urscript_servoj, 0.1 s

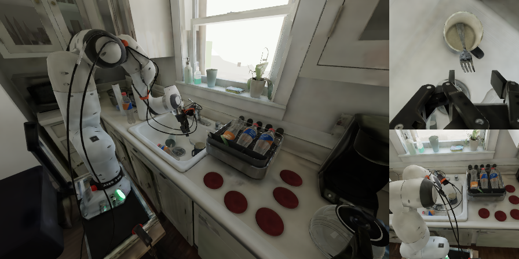R joints 6 8 1 -138 -35 151 -93, 523 28 16, 18 -25 -95, -76 -65 2, 51. Camera 0 -594 563, 58 61 -54, 73 -69 0
servoj([0.0988, 0.1325, 0.0122, -2.4170, -0.6109, 2.6331, -1.6308])
rq_move(101)

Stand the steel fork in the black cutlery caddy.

servoj([0.0821, 0.1182, 0.0154, -2.4447, -0.5966, 2.6779, -1.6624])
rq_move(99)
